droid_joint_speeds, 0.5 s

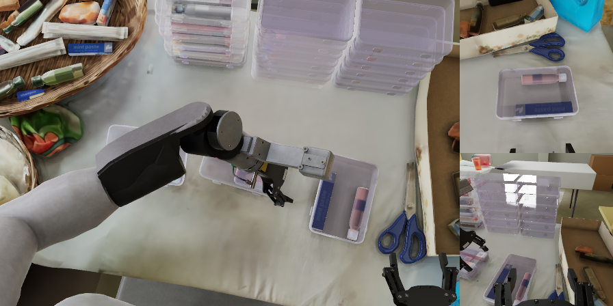R joints -69 13 33 -127 29 -10 31, 259 -318 221, 92 26 -28, 28 -96 0, 70. L joints -27 15 52 -89 16 42 -61, 358 -99 87, 1 -56 -83, -100 0 -2, 70. Camera 166 -34 1118, 20 6 -98, 27 -96 0

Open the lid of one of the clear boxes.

[0.00, 0.00, 0.00, 0.00, 0.00, 0.00, 0.00, 0.00, -0.06, -0.04, 0.09, 0.07, -0.05, 0.00, 0.03, 0.00]
